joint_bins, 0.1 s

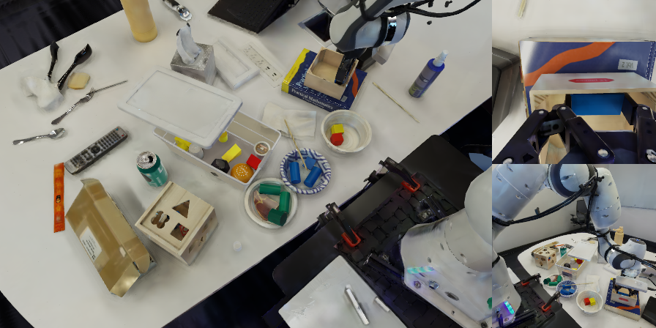R joints -32 48 1 -108 -3 156 -52, 517 -307 83, -2 1 -100, -38 93 2, 60. Camera 151 400 896, 35 -28 -89, -63 -78 0

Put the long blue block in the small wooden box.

128 128 128 128 128 128 128 57
